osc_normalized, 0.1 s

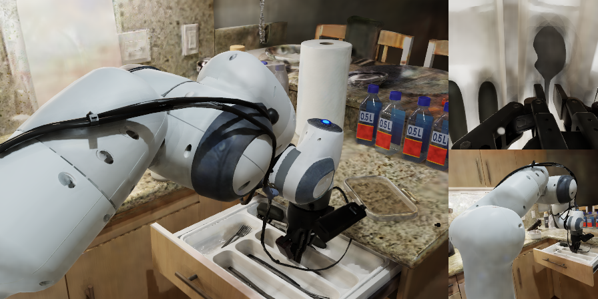R 729 138 -98, 1 15 -99, -100 6 0, 13. Camera -6 -350 553, 66 63 -40, 69 -72 0

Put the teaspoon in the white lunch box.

[0.000, 0.000, 0.000, 0.000, 0.000, 0.000, 0.69]
